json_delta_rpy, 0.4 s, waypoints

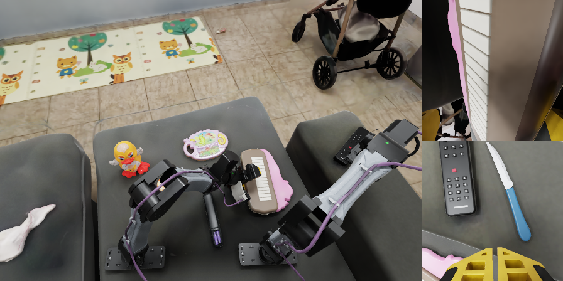R 211 -507 278, 29 -40 -87, -80 -60 1, 0. L 267 -197 50, 13 -80 -59, -11 58 -81, 87. Camera -109 -17 935, 54 -3 -84, -3 -100 1

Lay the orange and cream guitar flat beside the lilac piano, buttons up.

{"right": {"position": {"x": 0.2, "y": 0.1, "z": 0.0}, "rotation": {"roll": 0.1, "pitch": -0.1, "yaw": 0.1}}, "left": {"position": {"x": 0.0, "y": 18.1, "z": -5.1}, "rotation": {"roll": 6.0, "pitch": 1.2, "yaw": 0.2}}}
